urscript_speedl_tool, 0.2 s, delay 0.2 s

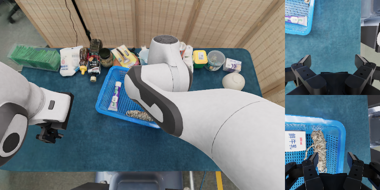R 42 666 205, -7 95 -32, -19 -32 -93, 56. L -263 529 117, -1 100 0, -7 0 -100, 85. Camera 843, 0 93 37, 100 0 0

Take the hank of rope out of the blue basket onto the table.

speedl(in_tool([-0.032, -0.021, 0.017, -0.04, 0.00, 0.02]), a=5) # right
rq_move(87) # right
speedl(in_tool([0.000, 0.000, 0.000, 0.00, 0.00, 0.00]), a=5) # left
rq_move(0) # left
